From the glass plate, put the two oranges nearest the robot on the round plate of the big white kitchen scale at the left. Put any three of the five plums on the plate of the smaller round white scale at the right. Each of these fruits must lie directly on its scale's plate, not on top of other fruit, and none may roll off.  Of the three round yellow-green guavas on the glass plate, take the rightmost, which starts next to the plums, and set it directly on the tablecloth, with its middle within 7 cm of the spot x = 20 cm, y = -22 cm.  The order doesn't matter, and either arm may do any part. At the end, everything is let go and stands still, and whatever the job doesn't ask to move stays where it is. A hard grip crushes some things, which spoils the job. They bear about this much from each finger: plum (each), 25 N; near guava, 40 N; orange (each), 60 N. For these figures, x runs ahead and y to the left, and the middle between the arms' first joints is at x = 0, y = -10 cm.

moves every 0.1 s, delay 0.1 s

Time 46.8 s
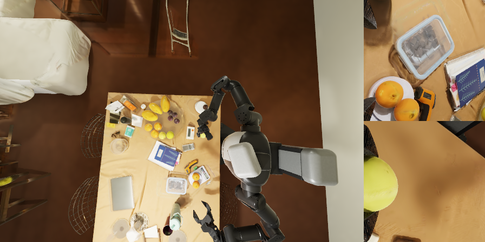C584 R554808248518591464411500454069e584721340 L530776107453577544568500573093e641714105

R501515500
R501516500
R501516500
R501516500
R501515500
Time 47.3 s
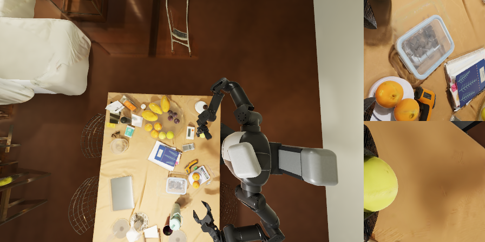C584 R554816249518591464411500454069e584723339 L530776107453577544568500573093e641714105

R501515500
R501511500
R501508500
R500504499500500500524
R500502499500500500524
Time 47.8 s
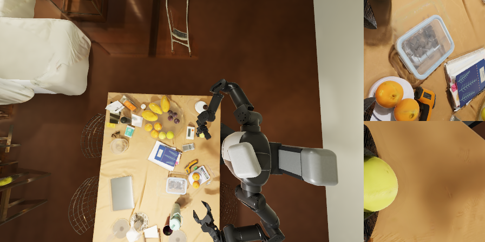C584 R554820248519591464411500454073e584725338 L530776107453577544568500573093e641714105

R500501500500501500519
R500501501500501500508
hold
hold
hold
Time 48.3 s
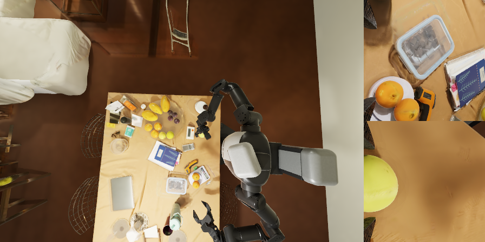C584 R554820249518591464411500454092e584724338 L530776107453577544568500573093e641714105

hold
R500478500
R500455500
R488445503499499501494
R479446508500499501494
R482468507500500502487
R491489501500500502487
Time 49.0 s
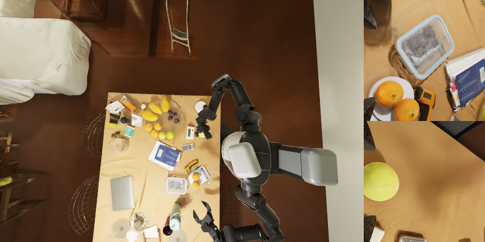C584 R550798251519591464411500454083e584717342 L530776107453577544568500573093e641714105

R499500500500500500487
R500500500500500500490
R500500500500500500494
hold
hold
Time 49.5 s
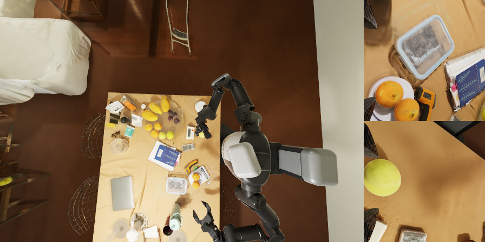C584 R550798251519591464411500454071e583716342 L530776107453577544568500573093e641714105

hold
R496501501e499500499
R488504504501500501500e496501498
R475508509502500502500e492503496
R464512513503500502500e488504494
R454514518504501503500e484504492
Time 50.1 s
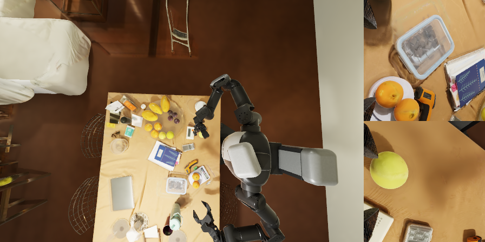C584 R538802255517593466411499454071e579717340 L530776107453577544568500573093e641714105

R448513522504501503500e482504491
R444512525504500503500e480503489
R441510528505501503500e478502488
R442507531506501503500e477500487
R445504531506501503500e477499487
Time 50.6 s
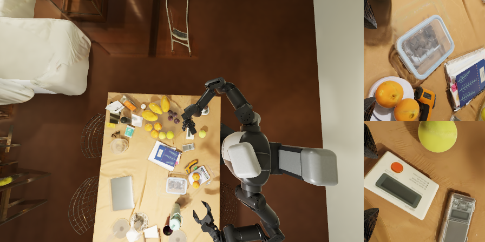C584 R514807266513595473411498454071e570719335 L530776107453577544568500573093e641714105

R449501531505501502500e478498487
R455498529505500502500e479497487
R461497528505501502500e482496489
R470496523504501501500e485496490
R478497518e488497492
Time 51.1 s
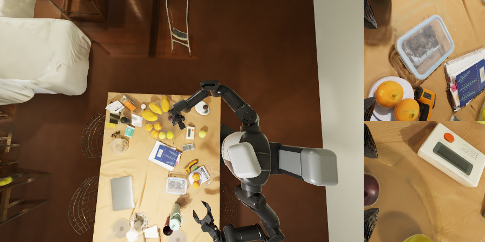C584 R493806280510598480411499454071e561718330 L530776107453577544568500573093e641714105

R487498510e493498495
R496499505e497499498
hold
hold
hold
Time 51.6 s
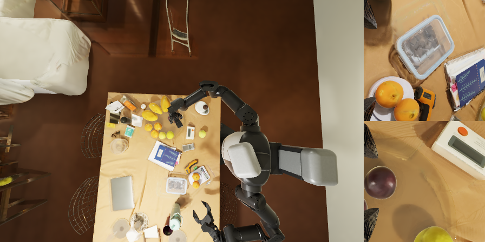C584 R490806283509598481411500454071e559717328 L530776107453577544568500573093e641714105

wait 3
R499506500
R498512501
R499513500
R500514500
R500515500
R501516500
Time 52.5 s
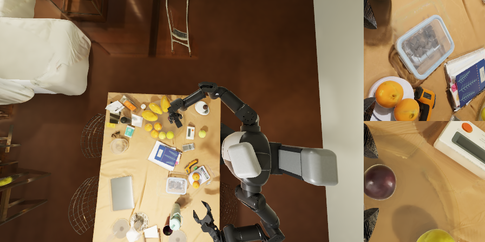C584 R489811283509598481411500454071e558719326 L530776107453577544568500573093e641714105

R501516500
R500517500
R500517500
R501516500
R501511500
